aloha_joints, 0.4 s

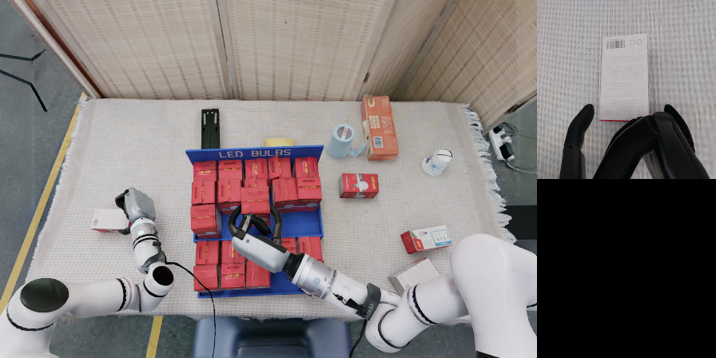R joints 80 -79 -6 -113 -67 74 -118, 403 24 285, 82 2 -57, -2 100 0, 55, tips -35 90 123, -48 136 136, -41 83 78, -53 81 63, -67 76 50. L joints -57 -93 -8 -78 -1 75 107, 451 406 65, -13 50 -85, 99 -3 -16, 81, tips 33 78 133, 49 145 142, 41 79 82, 51 81 63, 66 81 50. Camera 217 -2 872, 40 0 -92, -1 -100 0
[-0.994, -1.615, -0.142, -1.365, -0.025, 1.308, 1.868, 0.79, 0.033, 0.078, 0.133, 0.049, 0.145, 0.142, 0.041, 0.079, 0.082, 0.051, 0.081, 0.063, 0.066, 0.081, 0.050, 1.388, -1.379, -0.104, -1.974, -1.167, 1.290, -2.061, 0.54, -0.035, 0.090, 0.123, -0.048, 0.136, 0.136, -0.041, 0.083, 0.078, -0.053, 0.081, 0.063, -0.067, 0.076, 0.050]

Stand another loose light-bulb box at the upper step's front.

[-0.978, -1.690, -0.122, -1.262, 0.000, 1.268, 1.853, 0.60, 0.032, 0.082, 0.130, 0.050, 0.135, 0.142, 0.041, 0.079, 0.082, 0.051, 0.081, 0.063, 0.066, 0.081, 0.050, 1.307, -1.579, -0.146, -1.735, -1.243, 1.308, -2.012, 0.45, -0.035, 0.089, 0.124, -0.048, 0.136, 0.136, -0.041, 0.083, 0.078, -0.053, 0.081, 0.063, -0.067, 0.076, 0.050]
